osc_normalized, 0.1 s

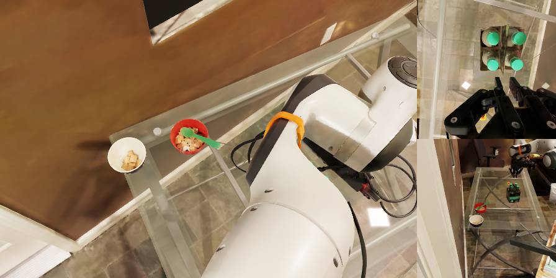R 573 -386 240, 0 0 -100, 75 66 0, 20. Camera 266 -104 958, 45 1 -89, 2 -100 -1

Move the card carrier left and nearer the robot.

[-0.017, 0.038, -0.033, 0.000, 0.000, 0.000, 0.53]
